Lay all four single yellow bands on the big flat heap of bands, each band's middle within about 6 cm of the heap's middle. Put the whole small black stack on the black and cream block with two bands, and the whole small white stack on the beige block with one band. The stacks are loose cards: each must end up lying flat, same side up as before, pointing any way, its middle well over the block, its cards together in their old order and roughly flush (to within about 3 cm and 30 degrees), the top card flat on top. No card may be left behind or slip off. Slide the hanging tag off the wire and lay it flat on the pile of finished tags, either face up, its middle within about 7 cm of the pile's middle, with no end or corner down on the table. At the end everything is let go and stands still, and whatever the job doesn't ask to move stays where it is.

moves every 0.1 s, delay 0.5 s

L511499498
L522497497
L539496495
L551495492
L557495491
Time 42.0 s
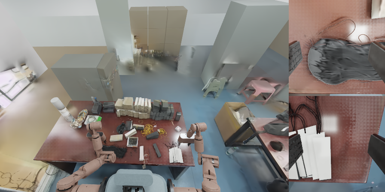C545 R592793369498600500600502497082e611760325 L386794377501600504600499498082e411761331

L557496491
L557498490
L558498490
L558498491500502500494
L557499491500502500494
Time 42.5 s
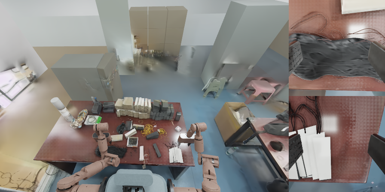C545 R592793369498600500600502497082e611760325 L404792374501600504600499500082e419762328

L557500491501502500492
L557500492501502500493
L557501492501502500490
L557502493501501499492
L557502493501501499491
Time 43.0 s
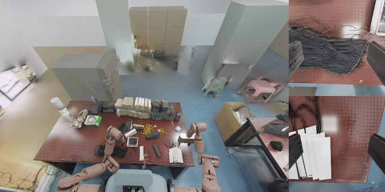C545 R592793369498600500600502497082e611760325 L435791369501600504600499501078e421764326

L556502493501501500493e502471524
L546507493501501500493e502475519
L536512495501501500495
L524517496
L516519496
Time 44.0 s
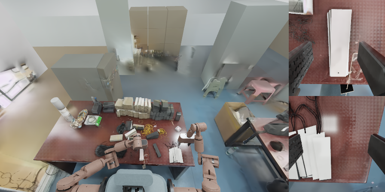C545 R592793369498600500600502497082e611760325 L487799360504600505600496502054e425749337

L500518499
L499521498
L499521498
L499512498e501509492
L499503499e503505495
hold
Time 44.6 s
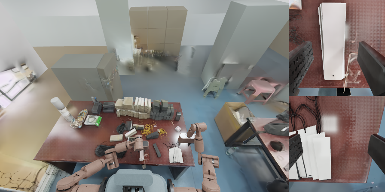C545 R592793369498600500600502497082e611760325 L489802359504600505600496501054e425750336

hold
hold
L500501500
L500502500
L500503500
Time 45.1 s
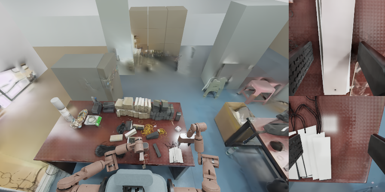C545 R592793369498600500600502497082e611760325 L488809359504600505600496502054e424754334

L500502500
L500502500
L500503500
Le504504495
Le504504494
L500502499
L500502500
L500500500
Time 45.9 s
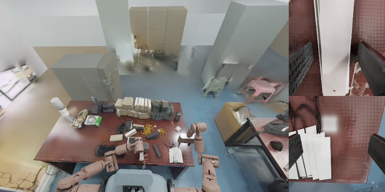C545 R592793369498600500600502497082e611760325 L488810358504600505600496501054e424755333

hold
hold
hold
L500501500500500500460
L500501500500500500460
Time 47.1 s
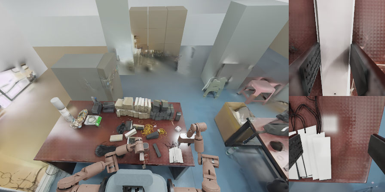C545 R592793369498600500600502497082e611760325 L488810359504600505600496501032e425755333

L501496501
hold
hold
L495489502
L491479504
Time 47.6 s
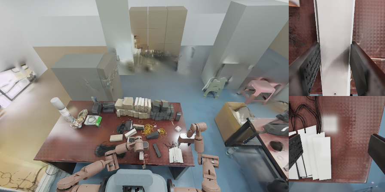C545 R592793369498600500600502497082e611760325 L488804359504600506600496501032e425753335

L482478510500507500490
L474480514501514500490
L465488519501518501490
L460496521501521501490
L457500523501521501490
L456501523500522501490
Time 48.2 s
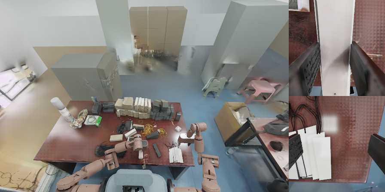C545 R592793369498600500600502497082e611760325 L485797360504600505600496496032e422750338

L457500523500522501490
L457500523501522501490e465498504
L456500523501522500490e468500501
L458500522500521500490
L457500522500521501490
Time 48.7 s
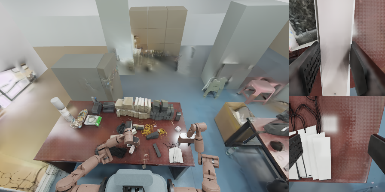C545 R592793369498600500600502497082e611760325 L465794371505600504590498456032e405747345

L457499523501521501490
L456500523501521501490e470492500
L457500522500522501490e473492499
L464504518500519501490
L469507516501517500490
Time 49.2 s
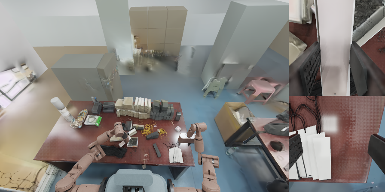C545 R592793369498600500600502497082e611760325 L443794383506600503560499420032e387744348

L480514510500509500490
L489520505
L496513501
L498504500
hold
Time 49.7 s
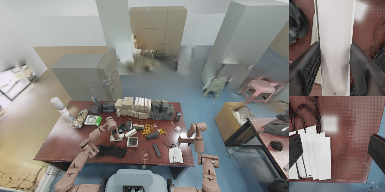C545 R592793369498600500600502497082e611760325 L424796394505600502523501403032e374739348

hold
hold
L500501500
L500502500
L500502500
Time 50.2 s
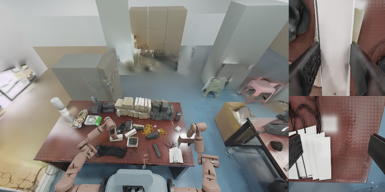C545 R592793369498600500600502497082e611760325 L421801395506600501523499403032e371740347

L500502500
L500502500
L500502500
hold
L500502499
L500502500
L500503500
L500502500
L500502500
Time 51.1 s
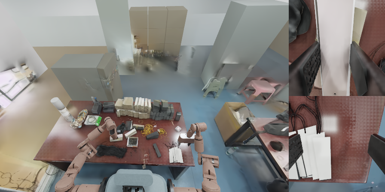C545 R592793369498600500600502497082e611760325 L421801396506600501523500403032e371740347

L500502500
L500503499
L500500500
L500500500
hold
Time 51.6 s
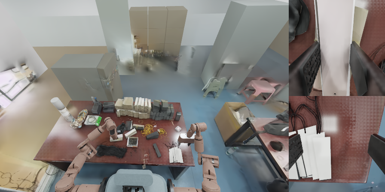C545 R592793369498600500600502497082e611760325 L421802396506600501523500403032e371741347

hold
L500500500500500500515
L500500500500500500515
L500484500500500500509
L500468500
L500478501
L501493501
hold
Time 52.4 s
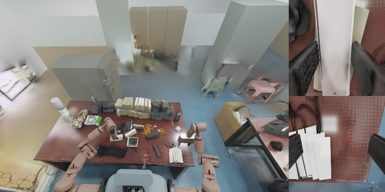C545 R592793369498600500600502497082e611760325 L421803396506600501522500403043e371741347

hold
R490501507503497500492 L492489499
R480503514506494501492 L484479499
R467507523511491502480 L464481495
R457511530514488502482e492507495 L448486490
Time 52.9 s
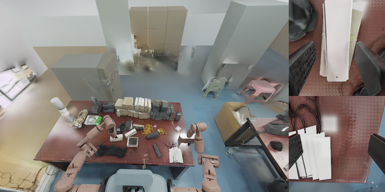C545 R592793369498600500600502497082e610760325 L421795396506600502523501403047e369737348

R451514533515486502475e492507494 L440494487
R450514534516485501479 L440499486e460507476
R456515529514487501477 L452501488e471507480
R462515524513488502482 L466501492
R477519514507493501493 L483500496
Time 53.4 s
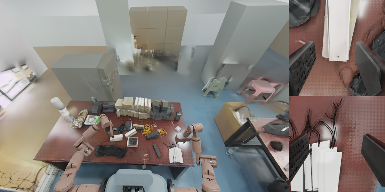C545 R582795377496599512600503507062e607762324 L411788395506600502522500403047e363735347

R489524505 L495500499
R495514502e503502496
R498504500e505499500
hold
hold
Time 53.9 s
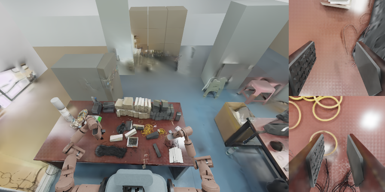C545 R560803394489593536595499532026e602767320 L386788390505600501524500403047e346736338

hold
R506500503
R512500506
R509500505
R503500501
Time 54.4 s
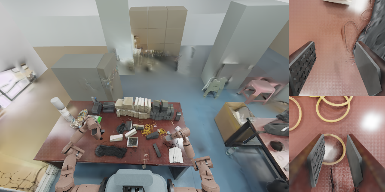C545 R557807394488593535595500533026e602769318 L386788389505600501524500403047e346736338

hold
hold
R499500500
R499501500
R499502499
R498502499
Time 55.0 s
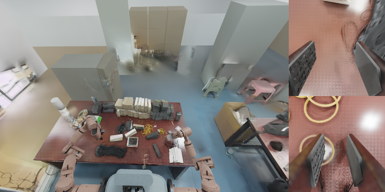C545 R561807396489593535595500532026e604768318 L386788389505600501523500403047e346736338

R499502500
R500502500e506498500
R500502500e508497500
R501502500
R500502500
R500502500
R500502500
R500503500
R500503500
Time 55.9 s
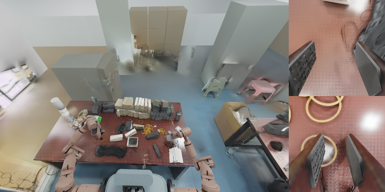C545 R560808396488593535595499532026e605768318 L386788389505600501523500403047e346736338

R499503499e507497500
R499503499e508497500
hold
hold
hold
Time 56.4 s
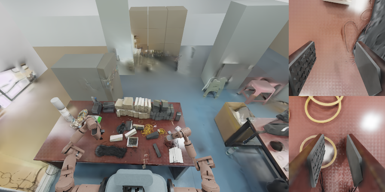C545 R560809396488593536595500532026e605768318 L386788389505600501523500403047e346736338

hold
hold
R500500500500500500475
R500501500500500500475
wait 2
R500487500
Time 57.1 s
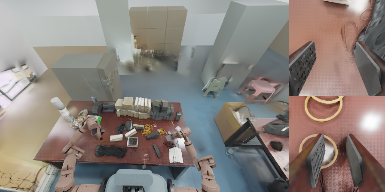C545 R560810396488593535595500533025e607767318 L386788389505600501523500403047e346736338

R500473500
R500481501
R499494502
hold
hold
hold
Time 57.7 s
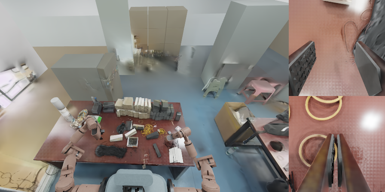C545 R560805395489593535595499532003e607766319 L386788389505600501523500403047e346736338

R499489500
R497477501
R479476509
R461479515
R449488518
R444495520
R443498520
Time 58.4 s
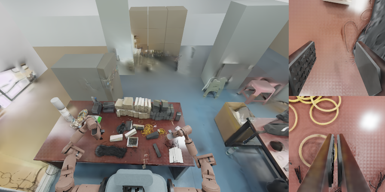C545 R561800396489593535595499532003e604762324 L386788389505600501523500403047e346736338

R442498519
R443498519
R443497519
R451502516
R458506513
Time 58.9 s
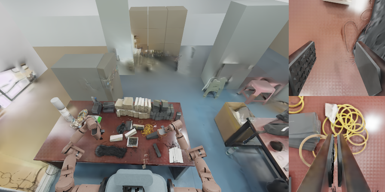C545 R537795406489593535595499532003e586755333 L386788389505600501523500403047e346736338

R473515508
R484521504
R493522502
R498522499e505505499
R500514499500500500514e508502501
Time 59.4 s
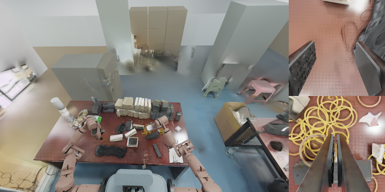C545 R511796416489593535595499532003e566746337 L386788389505600501523500403047e346736338

R499504500500500500512
hold
hold
hold
hold
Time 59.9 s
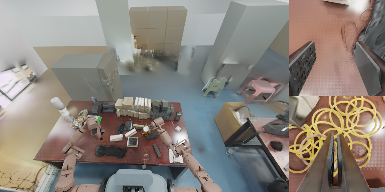C545 R506806417488593535595500532010e561745336 L386788389505600501523500403047e346736338

R500488500
R501477499
R515471494501506500500
R529469488500512500500
R544483483500516500505
R552497479500519500505
R556503477500519499505
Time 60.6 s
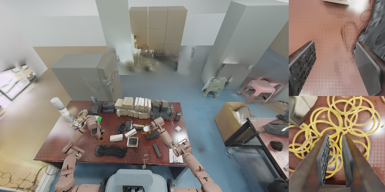C545 R507803417489593535595499532015e563745337 L386788389505600501523500403047e346736338

R555502477500520499500
R544508481500517499500
R534514485500514499500
R521522490500508500500
R512527495
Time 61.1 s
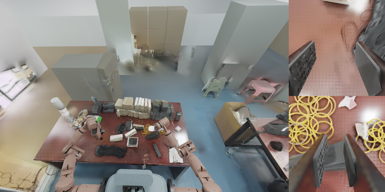C545 R528793407499593538600500501021e574751335 L386788389505600501523500403047e346736338

R505527497
R502525499
R501515499
R500505499
R500500499
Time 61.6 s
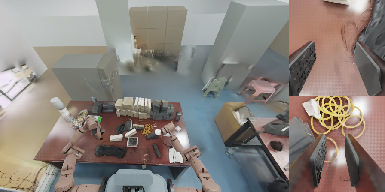C545 R544801400507592537598501480022e582759330 L386788389505600501523500403047e346736338

hold
hold
hold
hold
R499501500
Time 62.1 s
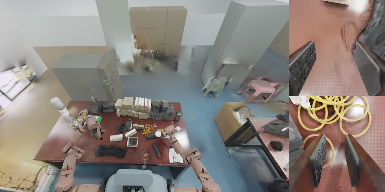C545 R544807400507592537598500480022e584763326 L386788389505600501523500403047e346736338

R499502499
R499502499
R499502499
R500502500
R500503500
R500502500
R500502500
R499502500
R499502500
R500502500
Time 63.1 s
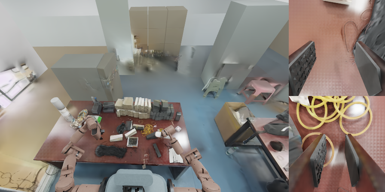C545 R544808399507592537598500480022e584763326 L386788389505600501523500403047e346736338

R500502500
R500502500
R500503500
R500503500
R500500500
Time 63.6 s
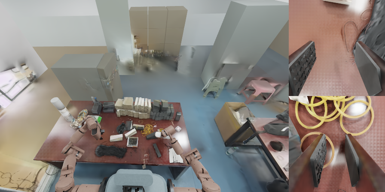C545 R544809399507593537598500480022e584764326 L386788389505600501523500403047e346736338

hold
R500500500
R500499499
hold
R500500500500500500478
R500501500500500500478
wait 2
R505499499
R509499498
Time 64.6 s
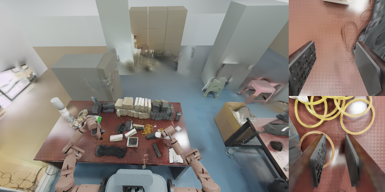C545 R544810399507592537598500480003e584764325 L386788389505600501523500403047e346736338

R510499499
R509499499
R508499499
R507499499
R507499499
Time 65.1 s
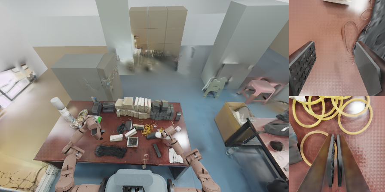C545 R546810399507592537598500480002e585764325 L386788389505600501523500403047e346736338

R505500499
R503489499
R502477499
R501484501
R500495502
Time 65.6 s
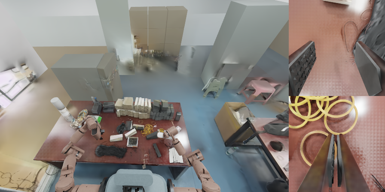C545 R550809398507592537598500480002e588764325 L386788389505600501523500403047e346736338

hold
hold
R498489501
R496478501
R479476509500498500499
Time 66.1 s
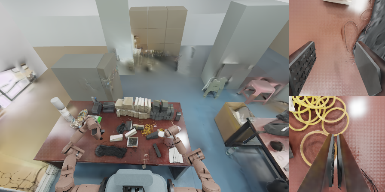C545 R551803398507592537598500480002e588762327 L386788389505600501523500403047e346736338

R462479516500495500499
R451487519501494500499
R446495521501494500499
R444498521500493500499
R444497520500493501499
R450501518500494501499
